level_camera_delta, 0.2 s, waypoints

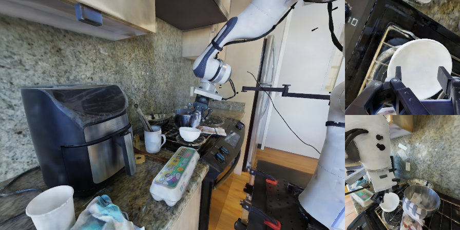R 127 240 737, -28 95 -13, -95 -26 15, 55. Camera 385, 0 26 97, 100 -1 0

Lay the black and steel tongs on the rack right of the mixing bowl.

R449490498479517503499
